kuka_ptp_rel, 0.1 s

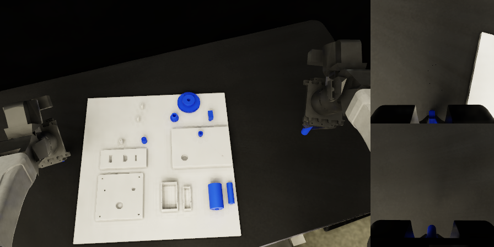R joints -17 105 88 -51 4 6, 370 -373 105, 33 -18 -93, -42 -91 2, 13. L joints -4 126 97 -31 -3 -5, 502 219 24, 51 2 -86, 4 -100 0, 7. Camera 146 -5 777, 42 -12 -90, -29 -96 0

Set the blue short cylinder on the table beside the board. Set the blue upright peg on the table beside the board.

R: PTP_REL {A1 -0.22, A2 0.55, A3 -3.20, A4 3.99, A5 0.09, A6 0.00}
R: GRIP(0.0)
L: PTP_REL {A1 -0.02, A2 -0.08, A3 -0.13, A4 0.04, A5 -0.02, A6 0.00}
L: GRIP(0.0)
